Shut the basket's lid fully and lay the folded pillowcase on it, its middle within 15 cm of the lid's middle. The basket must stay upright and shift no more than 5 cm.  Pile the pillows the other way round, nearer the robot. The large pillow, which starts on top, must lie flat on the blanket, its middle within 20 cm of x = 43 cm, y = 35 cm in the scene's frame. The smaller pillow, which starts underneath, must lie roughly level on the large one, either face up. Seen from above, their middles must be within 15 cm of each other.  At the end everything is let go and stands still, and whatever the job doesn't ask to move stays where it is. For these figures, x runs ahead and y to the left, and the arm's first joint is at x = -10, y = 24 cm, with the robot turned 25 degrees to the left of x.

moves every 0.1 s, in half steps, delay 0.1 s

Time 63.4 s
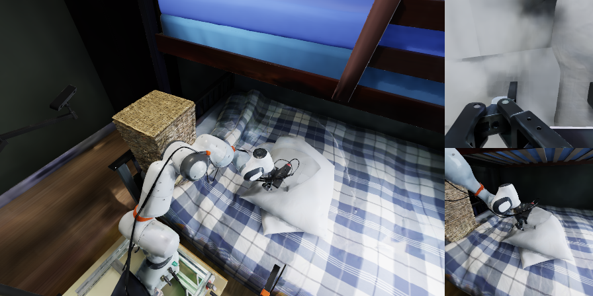C547 R579769425539592508440532427071e464652378

R510508498
R510508498
R510508498
R510508498
R510506498
R510506498
R510506498
R510508498
R510508498
R510508498
R510508498497500496460
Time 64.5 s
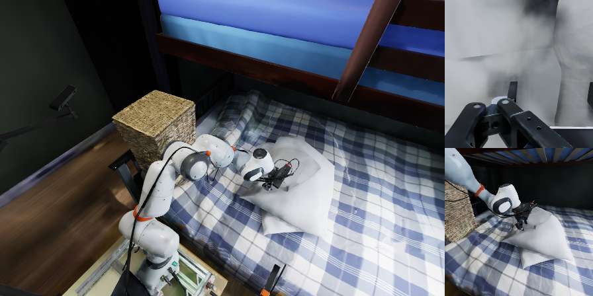C547 R579769426539592508440532426071e464652378

R510508498497500496460
R509508496497500496460
R507510494497500496460
R504516489498500498460
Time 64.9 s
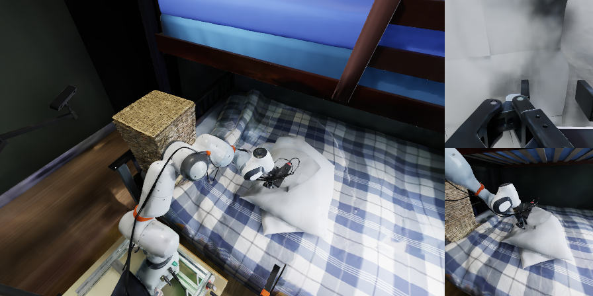C547 R581767427541591509441534427046e464652378

R498524482496500501460
R498524480494500501467
R497518484496500501475
R499514486496500499487e497504507
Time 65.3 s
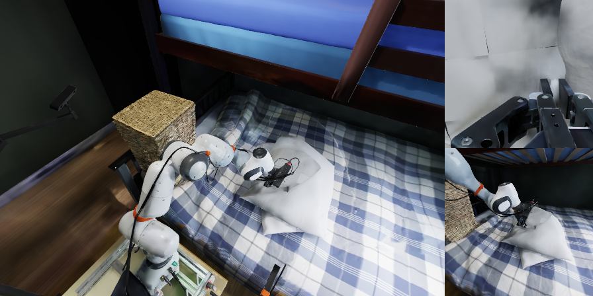C547 R580767426540591509441534427012e464651377

R500514488496500499491
R500512488496500499491
R500510488496500499491
R500510488
